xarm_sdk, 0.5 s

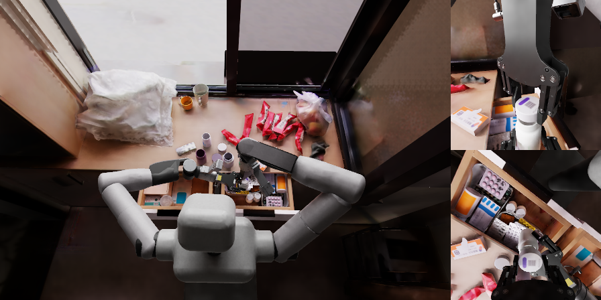R 288 -111 306, -1 0 -100, -58 82 1, 40. L 287 -111 237, -17 -95 -26, -98 17 0, 43. Camera -86 -36 1298, 46 1 -89, 2 -100 0
right.set_servo_cartesian([287.7, -110.7, 306.2, 179.5, -0.3, -144.7])
right.set_gripper_position(483)
left.set_servo_cartesian([287.4, -110.7, 237.3, -179.8, -74.9, -100.1])
left.set_gripper_position(518)

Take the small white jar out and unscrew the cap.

right.set_servo_cartesian([296.2, -97.8, 306.5, 179.5, 0.4, -149.3])
right.set_gripper_position(0)
left.set_servo_cartesian([289.0, -92.9, 237.0, -180.2, -75.3, -99.3])
left.set_gripper_position(0)
